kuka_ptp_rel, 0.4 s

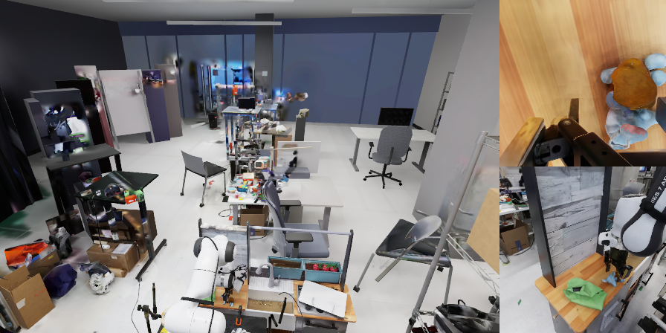R joints 0 56 0 -113 -2 169 -79, 548 3 184, 0 0 -100, -98 18 0, 70. Camera -661 -335 1710, 91 15 -40, 16 -99 0

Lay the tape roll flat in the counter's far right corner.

PTP_REL {A1 2.96, A2 -15.51, A3 -0.29, A4 -11.19, A5 1.09, A6 -4.13, A7 6.01}
GRIP(62.2)
